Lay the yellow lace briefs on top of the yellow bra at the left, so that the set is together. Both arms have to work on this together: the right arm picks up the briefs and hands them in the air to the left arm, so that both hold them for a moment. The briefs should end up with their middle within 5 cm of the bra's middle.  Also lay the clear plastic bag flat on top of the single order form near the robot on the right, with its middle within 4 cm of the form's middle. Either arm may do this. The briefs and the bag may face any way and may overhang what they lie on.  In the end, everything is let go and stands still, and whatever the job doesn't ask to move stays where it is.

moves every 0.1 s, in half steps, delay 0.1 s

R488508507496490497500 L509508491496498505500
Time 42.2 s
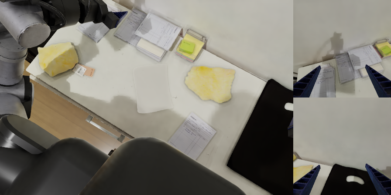C576 R614628274526524593596500473104e570641160 L479629357559556558569502428103e405633287

R473516513491480496500 L517516481489498509500
R464524518485472494500 L527520471484498513500
R461528520484468493500 L532524466483496514500
R461528520484468493500 L535526464484496516494e502446545
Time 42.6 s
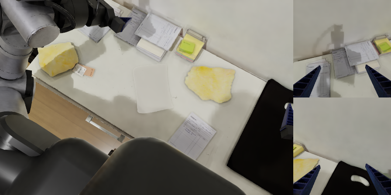C576 R608632277512530595599495489104e574638159 L483633352553565554572500430103e407629292

R459528521484468493500 L534526463482496517494e501436547
R457528522484466493500 L532528464481498520494
R457528522484466493500 L533528465482498517500
R459528521484468493500 L533528465481496515500e534454541
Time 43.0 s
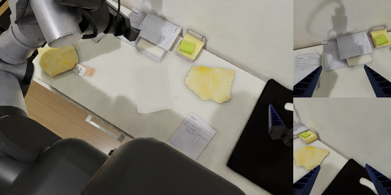C576 R599637281491541591598489515104e583632163 L489639345543578546574499433097e411620301

R459528521484468493500 L534528463479496516500e536450540
R456528520484466493500 L530526467483496519495
R457528522484466493500 L532528464482496517495
R459526521483466494500 L534528463479496516494e556472526
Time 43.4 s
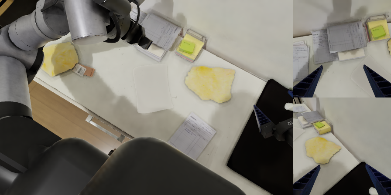C576 R590643285472551581591486540104e590627171 L496645337532588536577498436093e420613309

R459526521483466494500 L532526464479496516500e552464524
R459526521484468493500 L529526470482494517500
R456526520484468493500 L532528464482494517500
R456526520484466493500 L532528464482496517495e560478513
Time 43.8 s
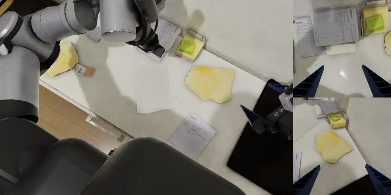C576 R581649289457562566577488562104e595623184 L503651329520595523580498440089e432609313

R457526522484466493500 L532526466481496515495e556474510
R474514515491480496500 L518514483489496509500
R478512510494484497500 L515512485491496509500
R475516509491480496500 L518516479490496510500
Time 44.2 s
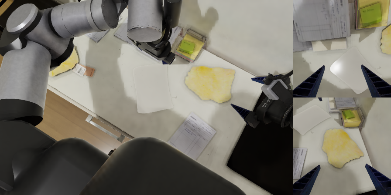C576 R574653292449570551563490577104e596620197 L508656324511599512582499442085e442606314

R473516513491482496500 L520516478489498509500e530472504
R483510510494488497500 L511510487492498507500e513464507
R485508506495490498500 L507506496497498506495
R488508507495490498500 L508508493494498506495
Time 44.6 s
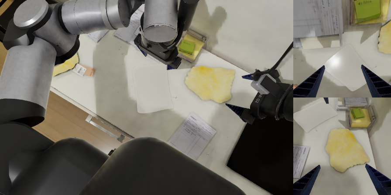C576 R570655294446573541554493584104e596619205 L511658320505600506583499444084e447602315

R487508505496490497500 L509508491494498506500
R489508504496492497500 L505506493e506470503
R489506504496492497500 L507504492497500502500e503462505
R490506506496492497500 L503504498497500504500
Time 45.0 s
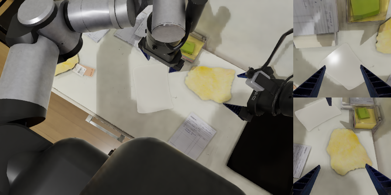C576 R568657295445575535549495587104e595618209 L513660318502600502583499445080e450600315

R491506505497492499500 L504506495496498505500
R492506502497494499500e503486510 L504504495
R496502500e505486502 Le501476502
Le499476503
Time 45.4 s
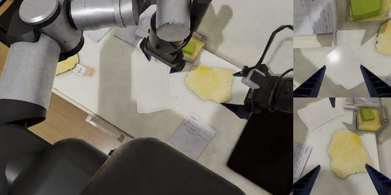C576 R566658296444576531544496590104e595617212 L514661317500600499584499445080e452598315

L497498504
hold
hold
hold
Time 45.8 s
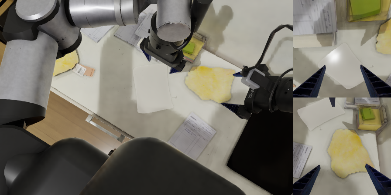C576 R566658296444577531544496590104e595616212 L513660317500600500584500445080e452595315

hold
R497524504 L503522510500502500512
R497542506 L505538518500502500512
R494542501 L501534513498500501507
R497532502 L499528507e503492501
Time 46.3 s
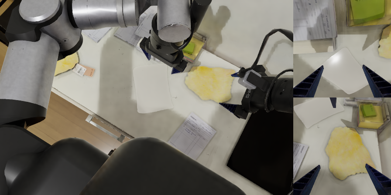C576 R566662296444577531544495590104e594618212 L514665319500600500583500444091e452596315

R497530502 L501526506e503490501
R497528499 L498522508
R497520499 L500514504
R497516499 L500514500
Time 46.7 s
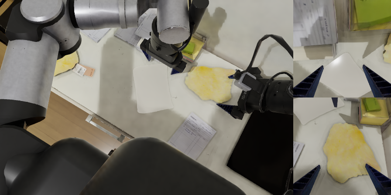C576 R566667297444577531544496590104e593620212 L515669320500600500583500445091e452596315

R497516499 L500514500
R497516499 L498516501
R497514499 L498514501e503492501
R499514498 L498514501e503492501
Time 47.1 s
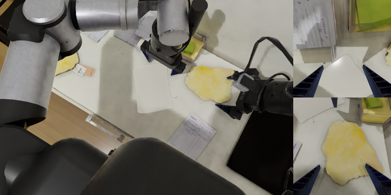C576 R565670297444577532545495589104e593621212 L515672320500600499583499444091e452597315

R498514497 L497510504
R500514496 L499508503
R500512496 L499506503
R500510496 L499506503
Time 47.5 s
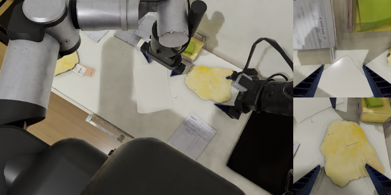C576 R565671298444577532545495589104e593620211 L515673320500600499583499444091e453596315

R500508496 L498506501
R502508495 L498506501
R502506495 L498506501
R502506495 L498506501
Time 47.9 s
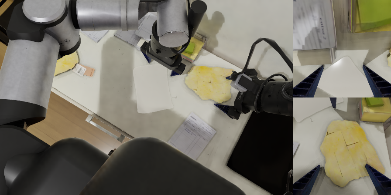C576 R565671298444577532545495589104e593620211 L515673320500600499583499444091e453596315

R500506496 L498506501
R500504496 L498506501
R501504497 L498506501
L498506501
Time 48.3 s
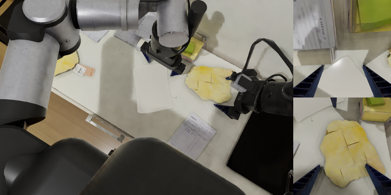C576 R565672297445577532545495589104e593620211 L515673320500600499583499444091e453596315

L498506501
L498506501
L498506501
R500502500500500500500 L498502501
R500504500 L498498501
R500502500500500500460 L490498490501504502500
R500502500500500500460 L480500477501508502500
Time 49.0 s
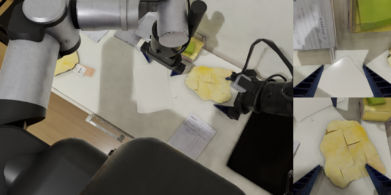C576 R565672297445577532545495589097e593620211 L514673319500600500583500444091e452596315

R499502498500500500460 L476500470500510500500
R501504497500500500460 L475502471500510500500
R501502497498500501460 L476502472500512500500
R501502497498500501460 L477502471500512500500
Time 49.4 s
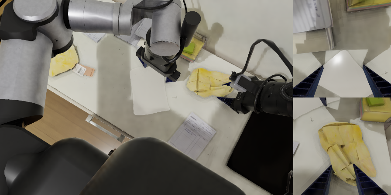C576 R565672297445577533545495589043e593620211 L510673314500600500579500438091e448596316

R501502497497500499462 L477502471500510500500
R499500498499500498462 L476500470500510500500
R500498500500500500462 L476500470500512500500
R500498500 L477502471500512500500
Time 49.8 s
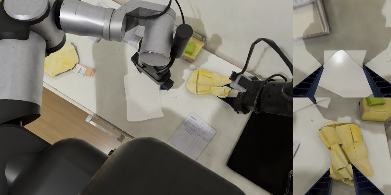C576 R565672297445577532545496589039e593620211 L505673308500600500574500432091e444595316

L477502471500510500500
L475502471500510500500
L475502471500512500500
L477502471500512500500
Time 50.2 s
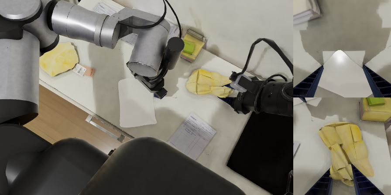C576 R565672297445577532545496589039e593620211 L501673302500600500568500427091e440595316

L477500471500510500500
L476500470500510500500
L476502470500510500500
L476502470498512501500
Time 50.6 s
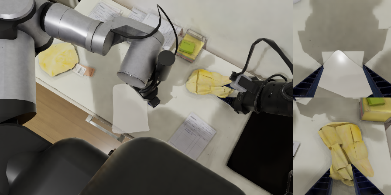C576 R565672297445577532545496589039e593620211 L496673296501600500562500422091e437594316

L477502474499510503500
L480502477501508502500
L483502482500506500500
L490500490
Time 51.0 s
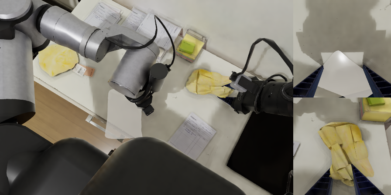C576 R565672297445577532545496589039e593620211 L492673291500600500557500418091e436594316

L492500493500504500500
L492500490
L492502490500504500500
L491502491
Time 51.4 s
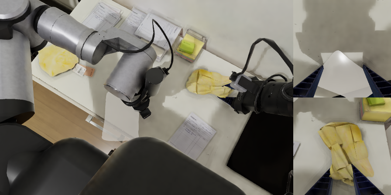C576 R565672297445577532545496589039e593620211 L491673289500600500555500416091e434594316

L491502491500504500500
L492500490
L494500494
hold
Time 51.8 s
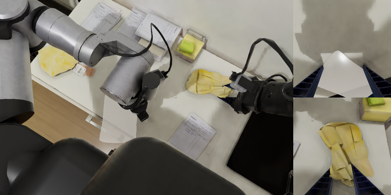C576 R565672297445577532545496589038e593620211 L489673287500600500553500415091e434594316

hold
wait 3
R500498500500500500514
R500498500500500500513
R498488501500500500511
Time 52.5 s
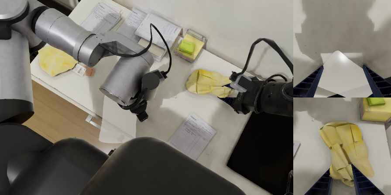C576 R565672297444577532545496589044e593620211 L489673287500600500553500415091e434594316

R496480505
R497482506502500499460
R498486508504500500460
R499490507503500501463
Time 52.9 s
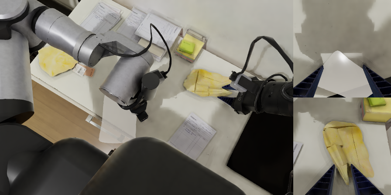C576 R565671296445577531545497589028e594620211 L489673287500600500553500415091e434594316

R498490508503500501482
R499490510503500501489
R499490510503500501490
R497492506503500501490
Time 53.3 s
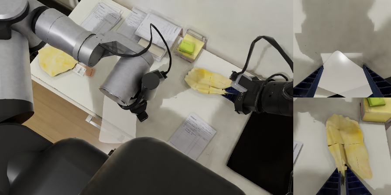C576 R565670296445578531545497589011e594619211 L489673287500600500553500415091e434594316

R497494504
R499492503
R501492502
R501490502
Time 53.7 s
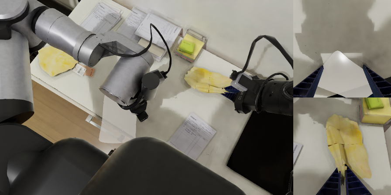C576 R564669297445577531545496589011e594619211 L489673287500600500553500415091e434594316

R501488502
R500486500
R502486499
R503492501
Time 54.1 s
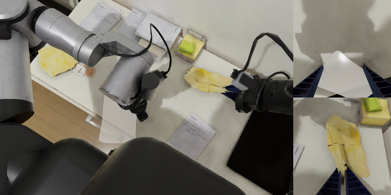C576 R564667297444577531545496589011e594619212 L489673287500600500553500415091e434594316

R503496501
hold
hold
hold
R497478495501502502491 L510470510
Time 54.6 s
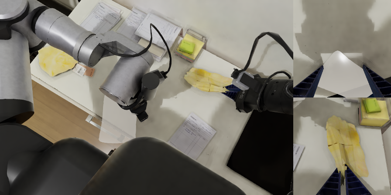C576 R564667297444577532545496589010e594618211 L489673287500600500553500415091e434594316

R495458491502506503491 L521440518
R493448488502506503491 L527430533505514488500
R491446484500506504491 L520438537506524478500
R492444486502506503491 L513442536504526475500
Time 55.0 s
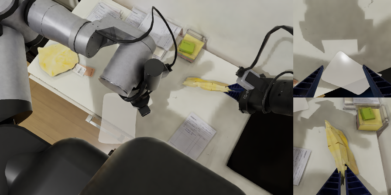C576 R563658295444575534549497587010e596616209 L492663291504600501547498412091e432588315

R492444486502506503491 L510442535504528475500
R490444485502506503491 L509444536505526476500
R490444485503506505491 L509444536505526476500
R481446490503506505491 L509444536504526475500
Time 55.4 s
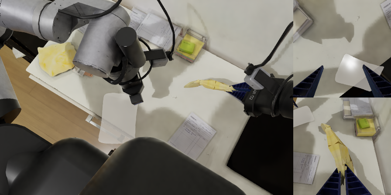C576 R561646293443573538553498585010e598613206 L494651298522598501527495404091e418581311

R473452497501508506491 L507444537504524475500
R457464505502506503491 L507444537505524476500
R450476514504504503491 L510442538505524476500
R443490518 L513444536505524476500
